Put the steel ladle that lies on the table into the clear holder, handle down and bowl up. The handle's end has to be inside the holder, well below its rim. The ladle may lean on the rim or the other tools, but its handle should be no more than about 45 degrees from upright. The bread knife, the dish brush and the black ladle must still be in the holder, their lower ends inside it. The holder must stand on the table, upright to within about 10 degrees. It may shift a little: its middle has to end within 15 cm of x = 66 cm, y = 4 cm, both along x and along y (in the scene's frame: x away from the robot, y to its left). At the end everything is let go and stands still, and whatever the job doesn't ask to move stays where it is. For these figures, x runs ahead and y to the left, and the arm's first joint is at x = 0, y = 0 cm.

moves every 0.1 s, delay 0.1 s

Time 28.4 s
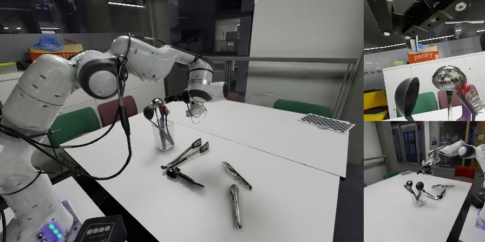C525 R480576490425526561434485426087e439520382

done
